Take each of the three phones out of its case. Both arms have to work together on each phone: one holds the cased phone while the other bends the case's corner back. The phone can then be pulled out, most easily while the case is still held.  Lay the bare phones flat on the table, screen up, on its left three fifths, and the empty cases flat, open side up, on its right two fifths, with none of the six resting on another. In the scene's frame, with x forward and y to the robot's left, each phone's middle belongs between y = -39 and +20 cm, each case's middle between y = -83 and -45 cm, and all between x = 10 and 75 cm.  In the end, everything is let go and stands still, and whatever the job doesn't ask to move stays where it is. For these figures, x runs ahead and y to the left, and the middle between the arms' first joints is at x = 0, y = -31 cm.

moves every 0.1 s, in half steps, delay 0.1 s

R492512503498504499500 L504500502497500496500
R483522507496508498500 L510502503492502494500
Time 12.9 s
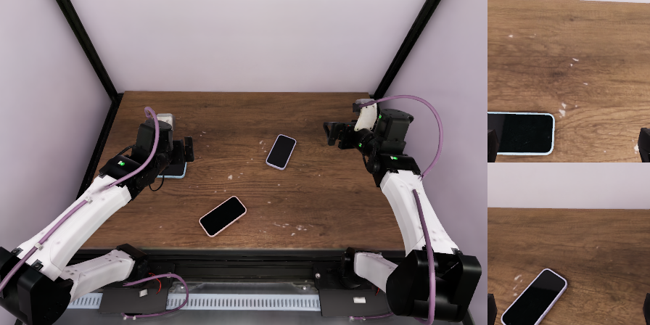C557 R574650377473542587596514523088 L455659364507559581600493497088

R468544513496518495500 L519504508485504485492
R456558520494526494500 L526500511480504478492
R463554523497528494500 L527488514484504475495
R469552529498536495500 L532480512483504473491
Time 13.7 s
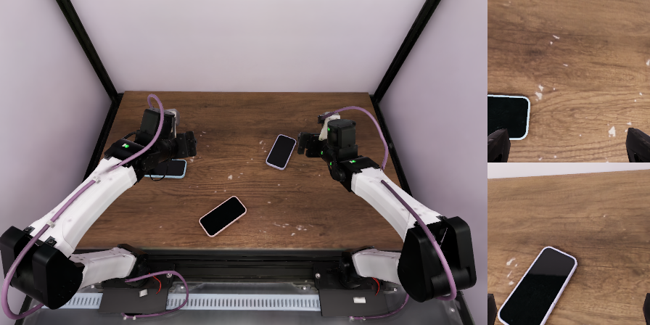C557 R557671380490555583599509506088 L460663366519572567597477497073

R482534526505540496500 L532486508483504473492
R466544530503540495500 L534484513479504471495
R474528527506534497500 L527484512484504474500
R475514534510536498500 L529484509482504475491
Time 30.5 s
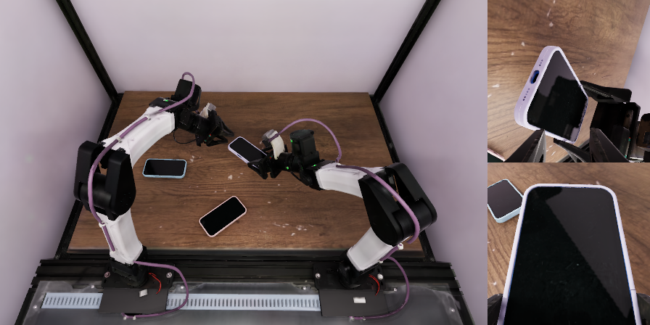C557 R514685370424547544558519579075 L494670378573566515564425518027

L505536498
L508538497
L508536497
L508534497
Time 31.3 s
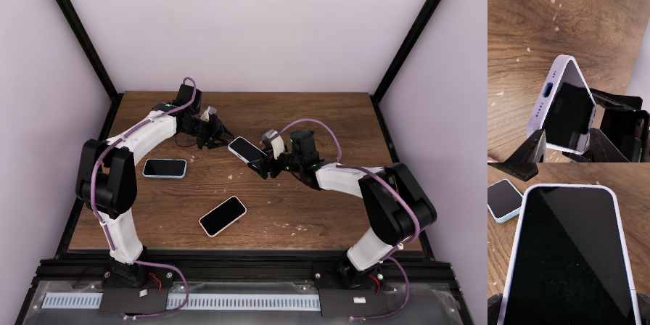C557 R514685370424547544558519579075 L494675379574566515563425519027

L506518494
L506518494
L506520494
L504516493
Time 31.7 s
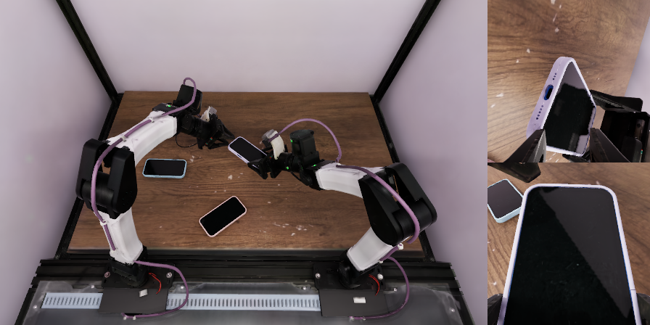C557 R514685370424547544558519579075 L494676379574566515563425519027

L502510496
L501506498
R499496502 L498504499
R499496502
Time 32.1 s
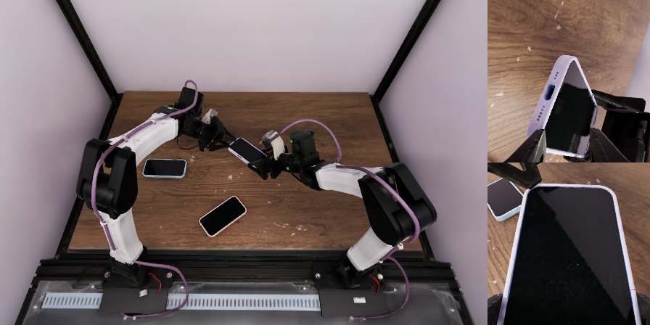C557 R514686370424548544558519579075 L495677378574566515563425519027

R499496502 L497502501
R499494502 L497502501
R499494502 L498502499
R499494502 L496502500
R499494502
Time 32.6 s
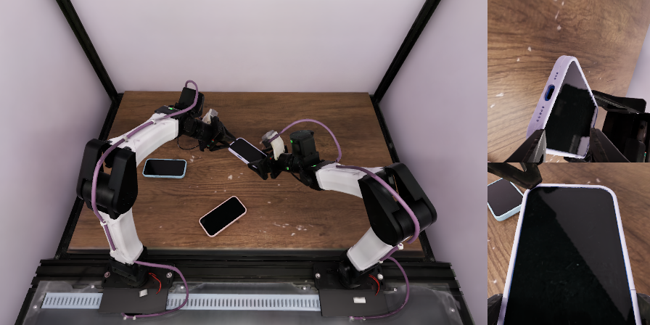C557 R514686370424548544558519579075 L495677378574566515563425519027

R499494502
R499494502
R499494502
R499494502 L497506496
R499496502 L498512495497502501500
R499496502 L498514495
R498494504 L498516495
R498494504 L498520495
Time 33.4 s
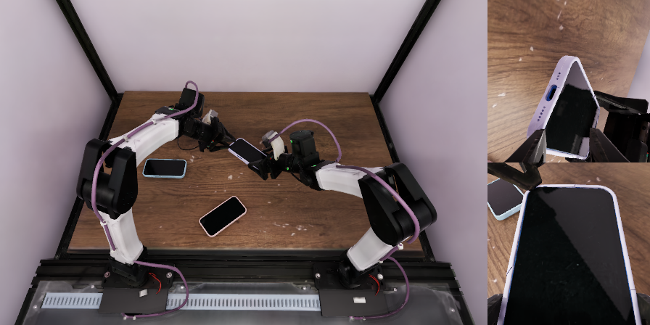C557 R514686370424548544558520579075 L495678378573566515564425520026

R498494504 L498522495
R500492504 L497518496
R499490506 L497516496
R497488505 L496514498
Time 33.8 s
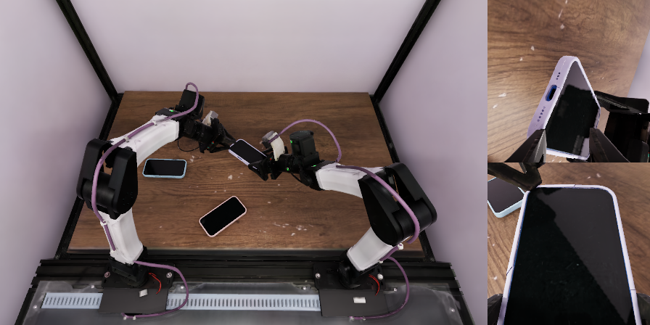C557 R515687369424549543558520579075 L495679378574566515563425519026

R495488504 L497514496
R495488504 L497514496
R497490505 L497514496
R497490505 L497514496
R497490505 L497514496
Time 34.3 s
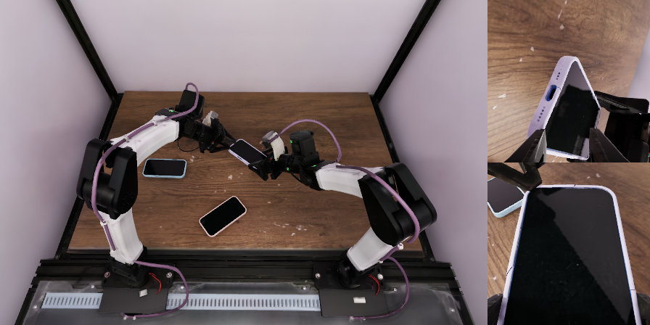C557 R515687369424549543558520579075 L495679378574566515563425519026

R497490505 L498512495
R497490505 L498512495
R497490505 L498512495
R496490503 L498512495
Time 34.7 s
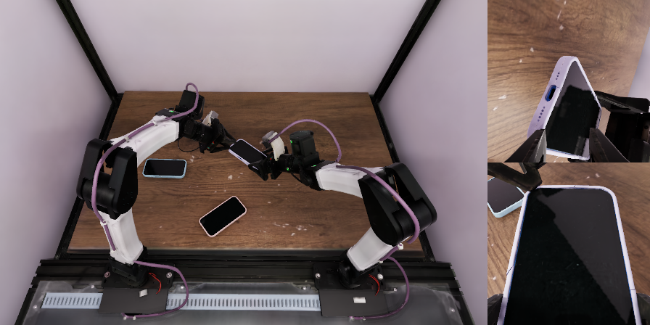C557 R515687370425549543558520579075 L495679378574566515563425518026

R496490503 L498510495
R496490503 L498510495
R498490504 L498506495
R498490504 L497504496
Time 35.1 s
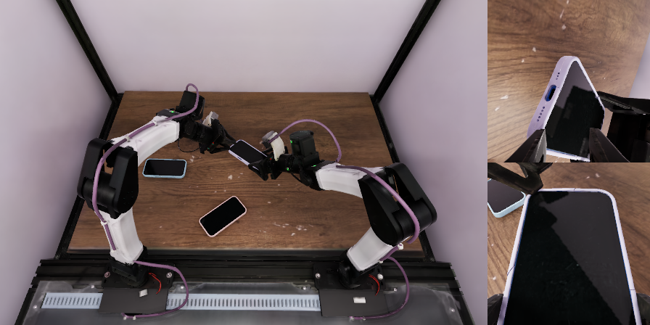C557 R515687370424549543558520579075 L495680378574566514564425518026

R496490503 L497502496
R496490503 L497500496
R496492503 L500500496
R498492504 L500500496
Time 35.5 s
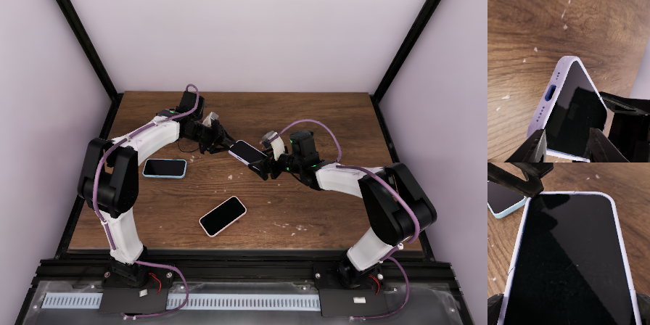C557 R515687370424549544558520579075 L495680378574566514564425519026

R498494504
R498494504
R499496502
R501496503
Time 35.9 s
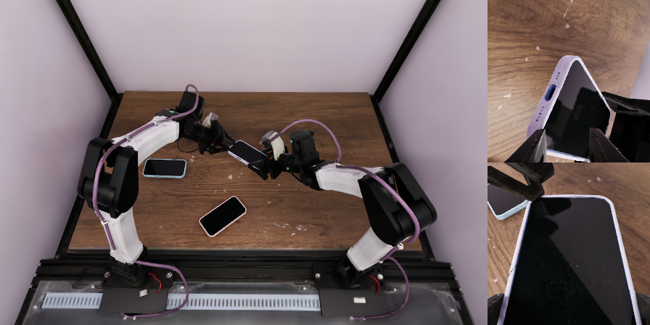C557 R514686370424548543558520579075 L494681377573567514564426519026

R501498503
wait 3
L494488499494496486500
L485480499488494471500
L483464498490494472500
L481444501493496478500
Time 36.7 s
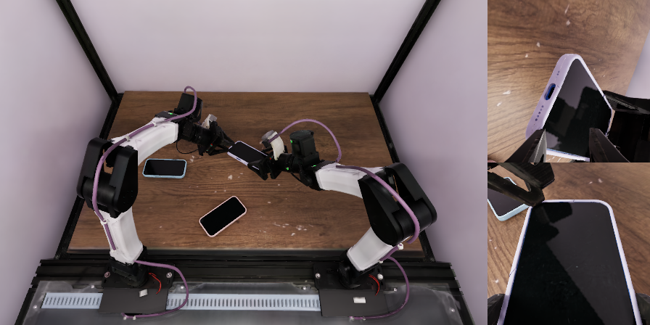C557 R514686369423547543556520580075 L493682376578562511558423526026

R506500506 L489440508505498487500
R507504504 L494444508507498490500
R507508504497504496490 L495448509510498494500
R508508502497504496490 L497450510510498494500
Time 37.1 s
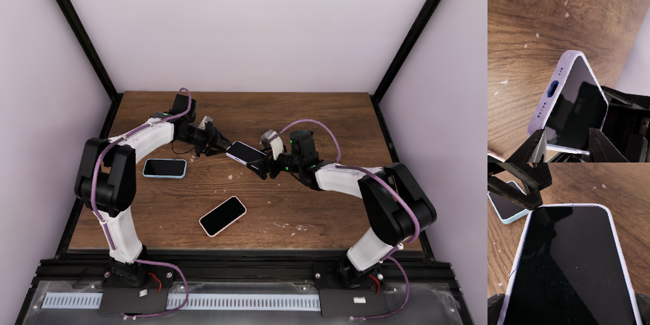C557 R513685369422546543556519581075 L492681376579560510556422528026

R508508502497504496490 L497450510510500494500
R508508502497504496490 L499450511510500494500
R507508499496502495490 L501450514513500493500
R503518490491500495490 L509448518518500491500
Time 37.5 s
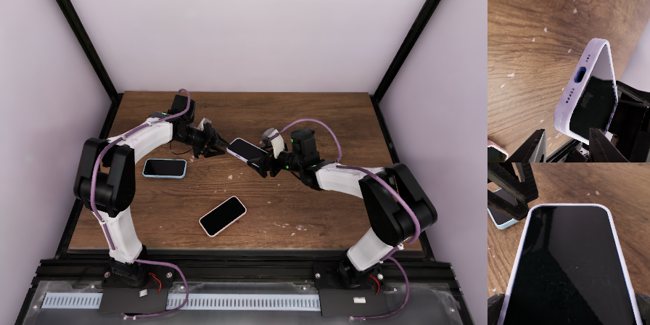C557 R514681372423542548558515580075 L490681374578562507556424533026

R500532479485496494490 L509450521521502491500
R500540478483496493490 L509464518517502493500
R502540479483498493490 L508480515512502495500
R501538480485498494490 L505496512506502497500
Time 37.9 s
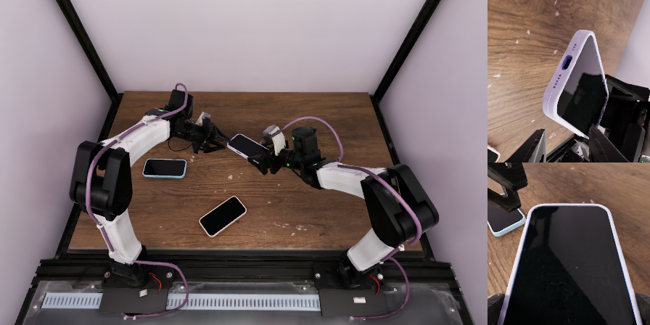C557 R514681373423543548558516580075 L491675376580559512555421527026

R501530485488498496490 L504502505
R500524487491498495490 L504506502
R499520488495498497490 L502508501
R498518490 L500508500
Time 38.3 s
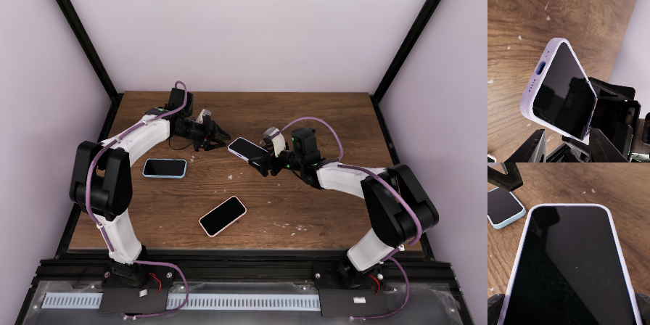C557 R515683371424546546559518579075 L492674377581557513554419525026

R499514493 L499510497
R499510493 L499510497
R498506495 L498510499
L498510499
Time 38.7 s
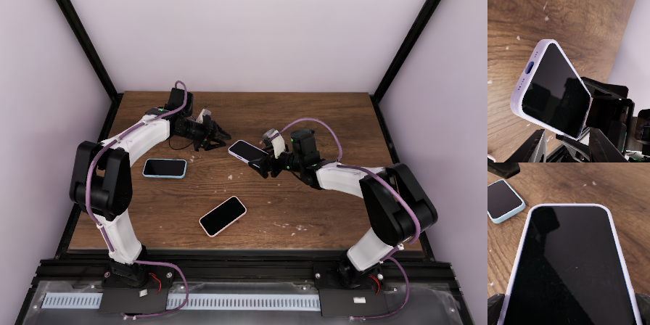C557 R515685371425548545559519579075 L492673377581557513553419524026

L498510499
L498510499
R499496502 L499508497
R499496502 L499506497
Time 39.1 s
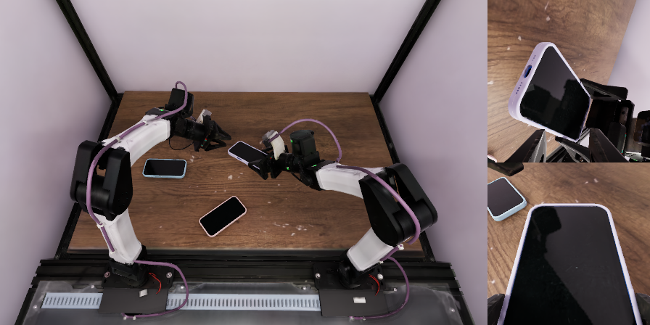C557 R515686370424548545559519579075 L492674377581557513554419524026

R499496502
R499496502
hold
hold
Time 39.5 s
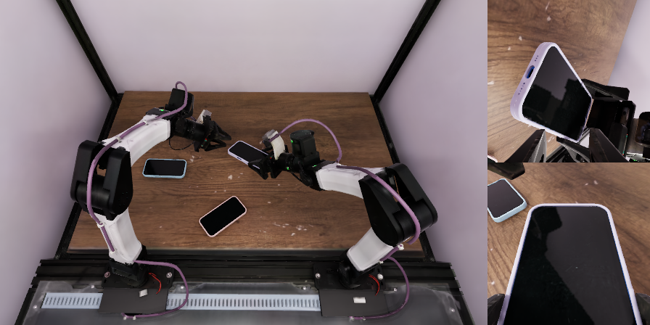C557 R515685370424547545558518579075 L492674377581557513554419524026

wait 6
L497490496503498511500
R502498501 L498476495508498520500
L497464492512498529500
L496444498521496534500
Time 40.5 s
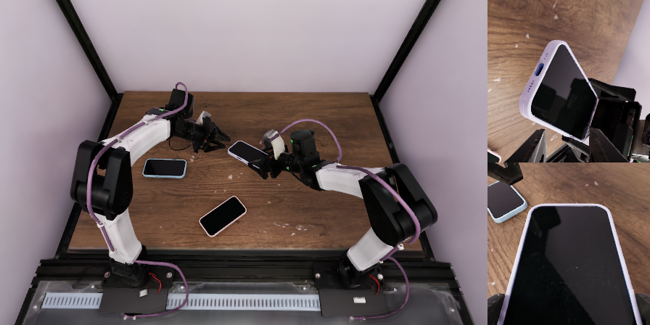C557 R515685370424547545558518579075 L491675376577562512558423526026

L500446500520498526500
L496454498517498518500
R504500502 L489462499514498512500
R503500504498504499490 L487466500511498508500
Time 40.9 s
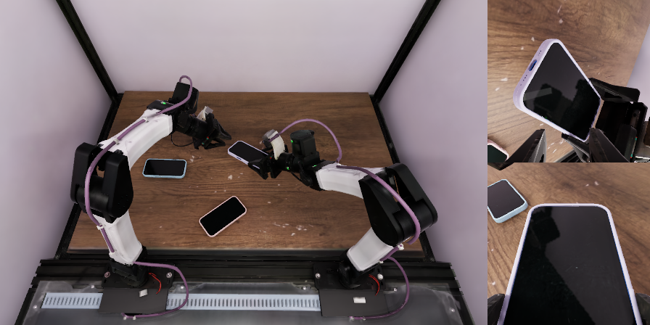C557 R515685370424547545558518579075 L491672376571569514565428523026

R509504509499512497490 L479456498513498505500
R516506513498522495490 L468446497514498503500
R525512522497536492490 L457436495515498501500
R532516526496548491490 L447432493513498500500
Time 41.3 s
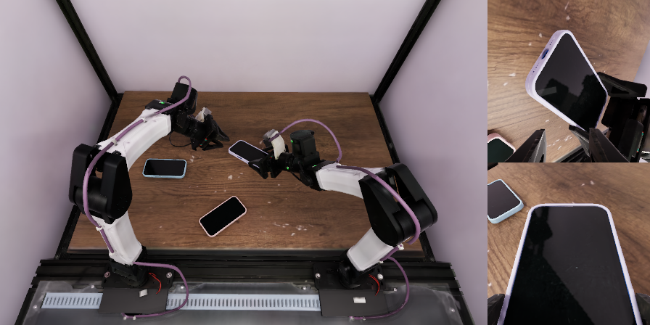C557 R516686371427549548563518576075 L488671375570570514566429523026

R534516529497556489490 L456438493511500501500
R539510537500562491490 L471444491512502499500
R544504541503566490490 L489450492510504498500
R549504544503568490490 L496456491510504498500
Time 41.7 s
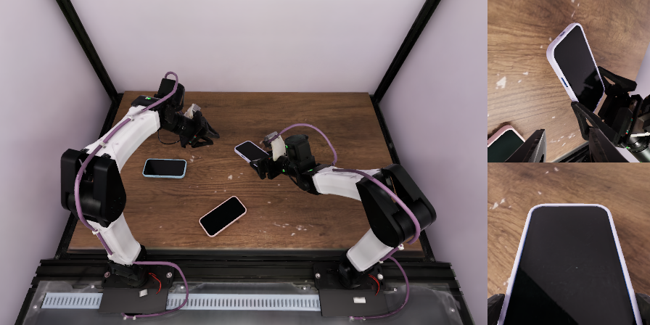C557 R518690373441555559577517562075 L482668374569571516567429523026

R552504543503570490490 L498458495511502497500
R554508544501572489490 L501458498511502497500
R554512544502572488490 L500456500511500497500
R553512546500572487490 L500458500511500497500
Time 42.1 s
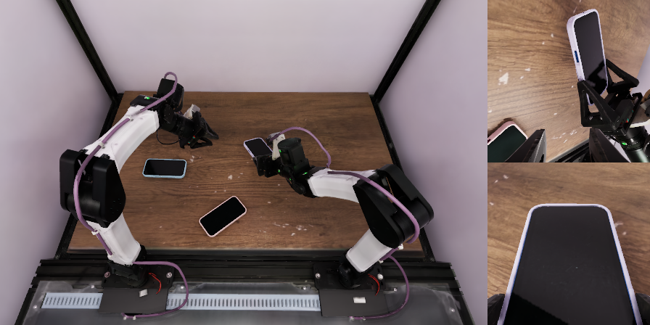C557 R524694377464558573592512536075 L482668373569571514567430523026

R552502548502572488490 L502460501511500497500
R553494549505572487490 L501472503508500497500
R554494547505574487490 L501488503
R557498542504574484490 L501504503
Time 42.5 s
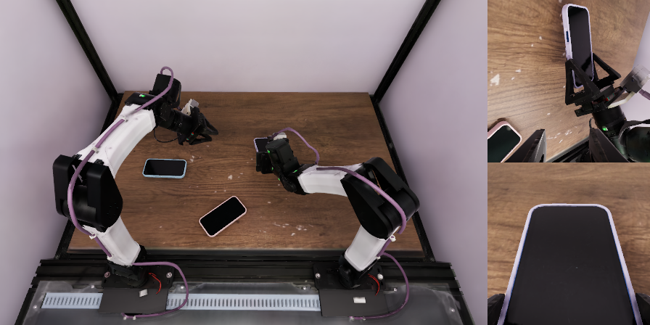C557 R527696382488561578599508509075 L482662374570569519566427519026

R560504536502574483490 L500510500
R563504531501574480490 L499510502
R562514524501568480490 L499510502
R560522518503564481490 L499510502
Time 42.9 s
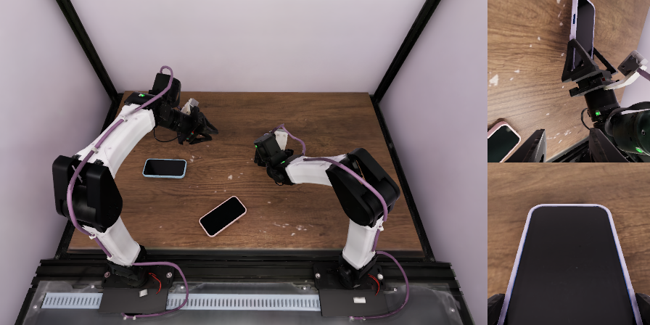C557 R531699388512563577598504481075 L482662373570569519566427519026

R554524506503548481490 L500510500
R546522499505536482490 L500508500
R538516497504526484490 L500508500
R540522496502522483490 L500508500
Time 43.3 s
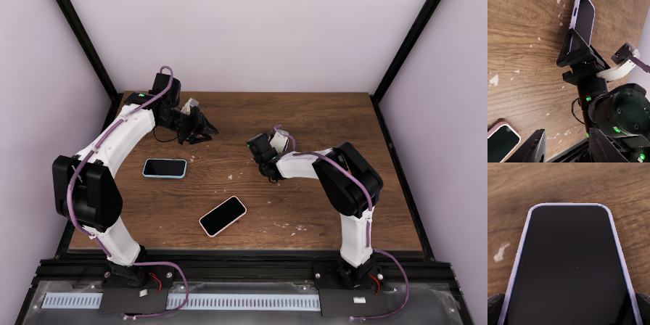C557 R533703390523562575595504468075 L482662374570569519566427519026

R541528495500520482490 L500508500
R538526493498518483490 L500508500
R540530494497516485490 L500508500
R540534492495516484490 L500506500
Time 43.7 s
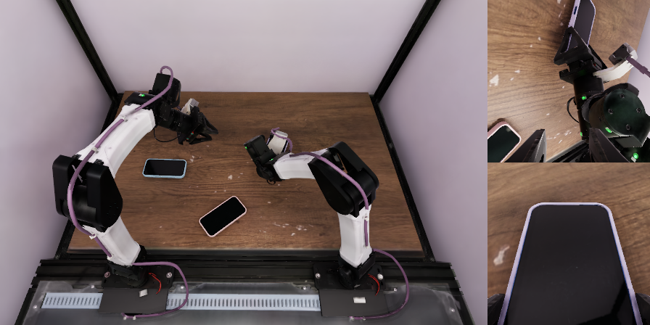C557 R532704390525560576594504466075 L482662374570569518566427519026

R540540492493516483490 L500504500
R541542490493516483490
R542540488491514482490
R542538488491514484490
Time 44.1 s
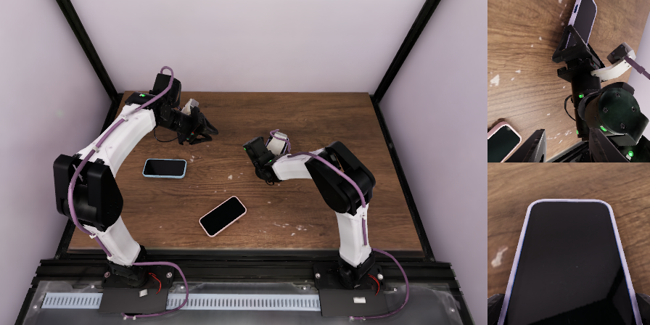C557 R532706391526558577593505465075 L482662374570569518566428519026

R543536487489512483514
R541534486488512485513
R541532486488512485512
R537522486490510485500
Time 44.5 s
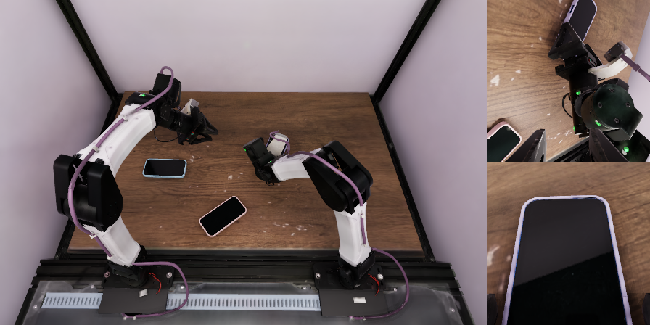C557 R533708391528559576593504463087 L482662374570569518566428519026

R533518486491510486500
R530516486491508486500
R528516485492508485500
R528514485492506485500
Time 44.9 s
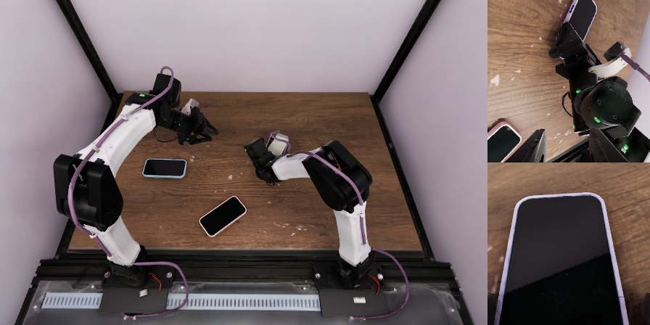C557 R534708391528559575592504462087 L482662374570569518566428519026

R527512487492506485500
R525512486493504487500
R523510487493504487500
R519510490494502490500
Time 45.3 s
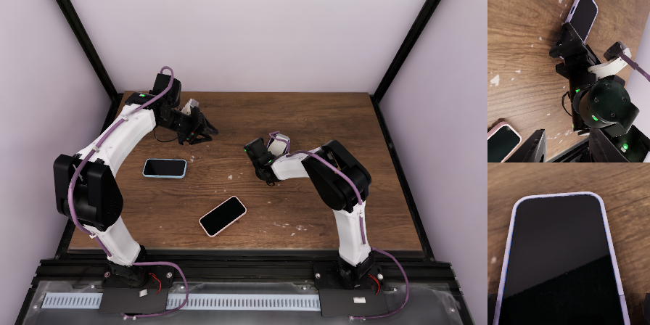C557 R535709390532559574592501460088 L482662374570569518566428519026

R514510491495502493500
R510510494496500495500
R507510495
R506510494
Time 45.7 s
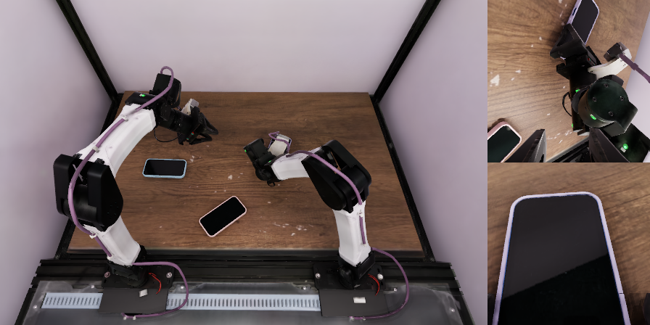C557 R536709390534558574591499459088 L482662374570569518566428519026

R506510494
R506510494
R506510494
R506508494
R506508494
R506508494
R505508496
R505508496
R505508496
R505508496
R505496496
R503482495
R494450494
R489426492
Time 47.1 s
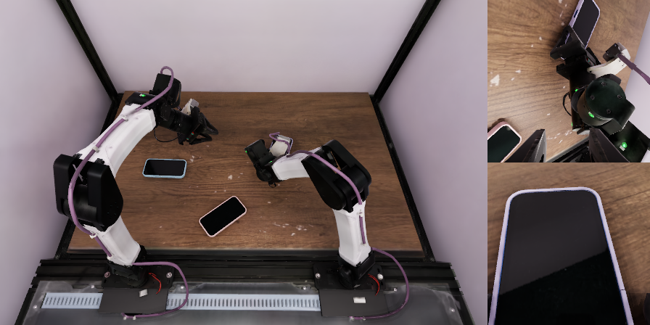C557 R538710389536559572591495459088 L482662374570569518566428519026

R482416491
R471408496508498511500
R459414513516498517500
R451416524522498523500
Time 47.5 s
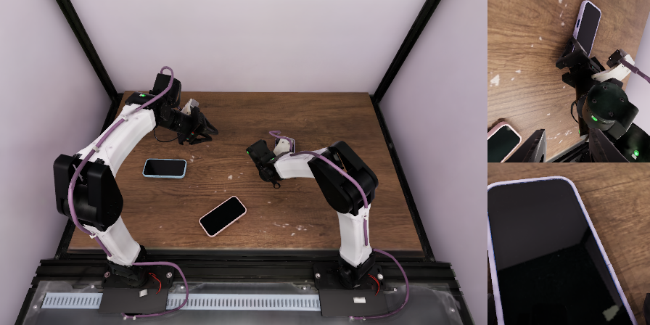C557 R543708383542563565590482459088 L482662374570569518566428519026

R444420534527496526500
R439418538529496527500
R438418540531496528500
R438420540530498529500
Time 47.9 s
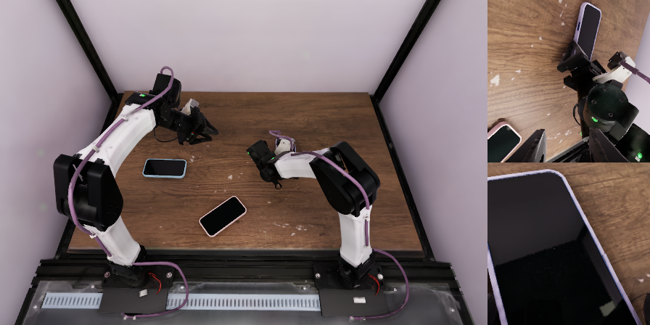C557 R544708382543564564589480460088 L482662374570569518566428519026

R442422542531498528500
R445434539529498527500
R456456529521498520500
R473482517513498514500
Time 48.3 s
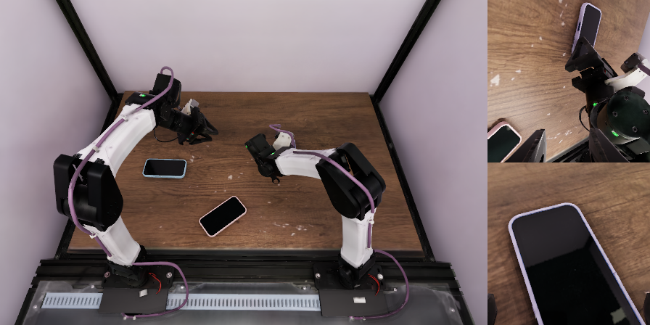C557 R539698385537561570591492459088 L482663374570569518566428519026

R486498513507500508500
R493504510504500505500
R495506504
R499508502
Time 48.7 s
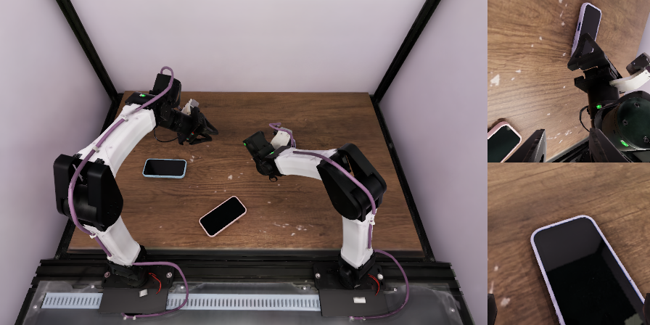C557 R537697387535559572591496458088 L482663374570569518566428519026

R500510500
R501510498
R502512496
R502512496
R502510496
